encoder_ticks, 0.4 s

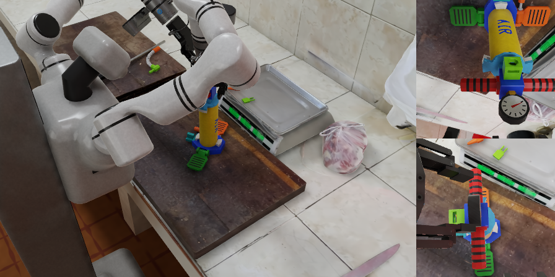R joints 93 49 -122 -95 -68 -96 225, 315 -97 327, 22 13 -97, 50 -87 0, 31. L joints -69 -60 96 108 84 78 -19, 356 1 359, 36 -60 -71, 85 52 -1, 49. Camera -221 -833 1010, 42 60 -68, 82 -58 0
3106,2601,660,970,1276,960,4611,31,1261,1370,3145,3275,3000,2936,1833,49

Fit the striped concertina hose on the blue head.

3106,2601,660,970,1276,960,4611,32,1259,1372,3145,3270,2998,2939,1835,46
